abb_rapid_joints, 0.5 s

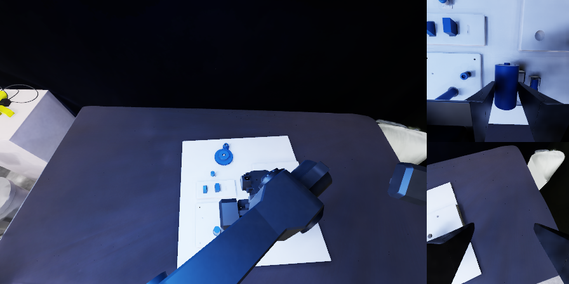R joints -24 76 71 -53 -2 -3, 307 -379 198, 50 -18 -85, -34 -94 0, 85. L joints -52 123 102 -64 -8 -56, 288 -79 64, 17 1 -99, 7 -100 0, 28. Camera 186 22 548, 55 2 -84, 1 -100 -1
T_ROB_R: MoveAbsJ [-24.0,76.1,70.7,-52.7,-2.5,-3.2], vmax, fine, tool0;
T_ROB_R: g_MoveTo 85.3;
T_ROB_L: MoveAbsJ [-51.9,122.9,102.1,-63.6,-8.0,-55.7], vmax, fine, tool0;
T_ROB_L: g_MoveTo 27.9;

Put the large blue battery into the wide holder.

T_ROB_R: g_MoveTo 86.0;
T_ROB_L: MoveAbsJ [-55.3,123.8,102.8,-63.8,-8.1,-58.6], vmax, fine, tool0;
T_ROB_L: g_MoveTo 0.0;
